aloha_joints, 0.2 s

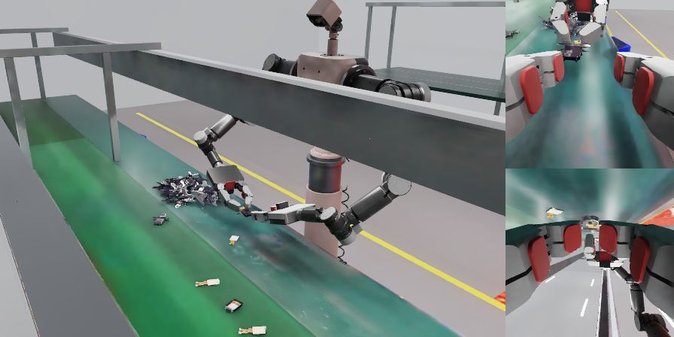R joints -61 89 -99 26 83 -75 -123, 364 -64 65, 3 94 -33, -100 4 1, 16. L joints -91 -74 125 -58 72 -55 -58, 321 40 77, 7 -93 -37, -100 -7 -2, 76. Torso joints 109. Base. Camera 1091 1455 855, -43 -84 -34, -89 45 0
[-1.593, -1.285, 2.186, -1.015, 1.260, -0.955, -1.005, 0.71, -1.056, 1.560, -1.724, 0.451, 1.448, -1.301, -2.144, 0.15, 0.109, 0.000, 0.000, 0.000]

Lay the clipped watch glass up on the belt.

[-1.593, -1.284, 2.186, -1.018, 1.260, -0.955, -1.008, 0.71, -1.051, 1.561, -1.721, 0.453, 1.455, -1.289, -2.136, 0.14, 0.109, 0.000, 0.000, 0.001]
